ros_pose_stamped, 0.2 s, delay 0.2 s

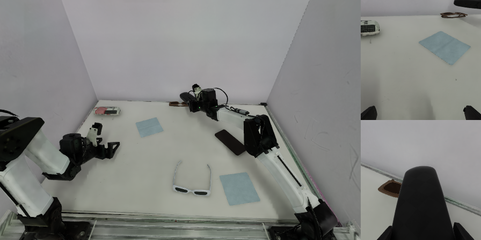R 669 -62 86, 83 42 -36, 45 -89 0, 61. L 357 340 68, 86 -33 -38, -32 -94 9, 95. Camera -172 9 674, 75 0 -66, 2 -100 2
right_pose: {position: {x: 0.6686, y: -0.0620, z: 0.0856}, orientation: {x: -0.803, y: -0.193, z: -0.549, w: 0.131}}
right_gripper: {position: 0.0605}
left_pose: {position: {x: 0.3567, y: 0.3399, z: 0.0675}, orientation: {x: 0.824, y: -0.112, z: 0.540, w: 0.129}}
left_gripper: {position: 0.0952}

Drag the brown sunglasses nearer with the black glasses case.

right_pose: {position: {x: 0.6737, y: -0.0611, z: 0.0457}, orientation: {x: -0.814, y: -0.193, z: -0.534, w: 0.124}}
right_gripper: {position: 0.0199}
left_pose: {position: {x: 0.3568, y: 0.3399, z: 0.0677}, orientation: {x: 0.824, y: -0.112, z: 0.540, w: 0.129}}
